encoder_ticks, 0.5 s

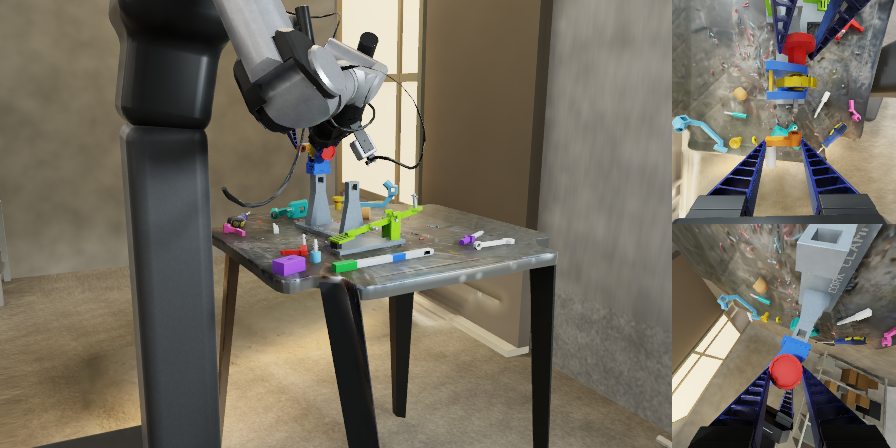R joints -25 -26 36 -110 -57 59 24, 311 92 187, 18 74 -64, -90 -15 -42, 41. L joints -55 83 -62 -124 80 60 110, 304 212 192, 8 -26 -96, -98 -22 -2, 48. Camera -218 -1180 325, 39 90 -22, 92 -40 0
1761,1753,2456,791,1396,2714,2325,41,1426,2988,1339,636,2956,2725,3295,48

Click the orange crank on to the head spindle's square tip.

1761,1754,2456,791,1396,2714,2325,0,1410,2960,1338,634,2945,2741,3282,4
